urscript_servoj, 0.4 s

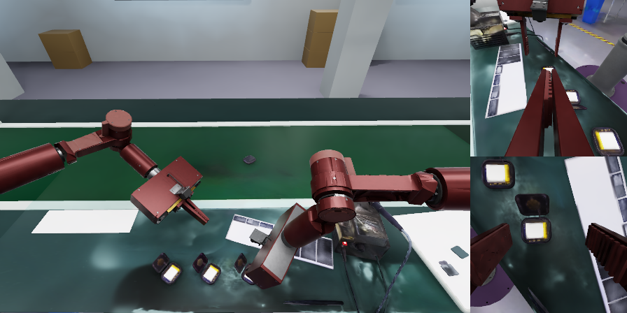R joints 31 73 -9 -100 79 63 29, 527 -54 75, 23 29 -93, 84 -54 4, 69. L joints -21 68 -1 -60 -147 82 92, 590 87 140, -46 -76 -47, -85 52 -1, 0. Base. Camera 255 0 612, 78 1 -63, 1 -100 0
servoj([0.5494, 1.2664, -0.1622, -1.7495, 1.3734, 1.0947, 0.5056]) # right
rq_move(63) # right
servoj([-0.3636, 1.1877, -0.0222, -1.0421, -2.5676, 1.4268, 1.6007]) # left
rq_move(255) # left
set_base([0.000, 0.000, 0.0000])

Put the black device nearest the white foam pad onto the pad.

servoj([0.5011, 1.1083, -0.2477, -1.9447, 1.0595, 0.7805, 0.6868]) # right
set_base([0.000, 0.000, -0.0002])
